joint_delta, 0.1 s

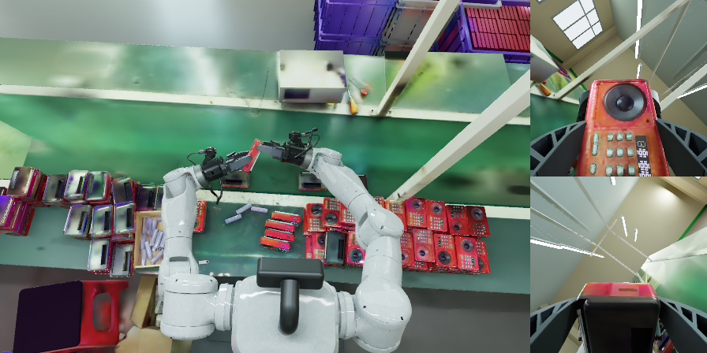R joints -38 -71 17 -46 99 20 63, 510 91 296, 11 96 24, 60 13 -79, 72. L joints 77 -71 -93 -74 -45 46 -68, 485 118 280, 40 -90 18, -61 -11 79, 72. Camera -10 50 1315, 38 1 -93, 6 -100 1

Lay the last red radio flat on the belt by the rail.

R500500500500500500500460 L500500500500500499500518
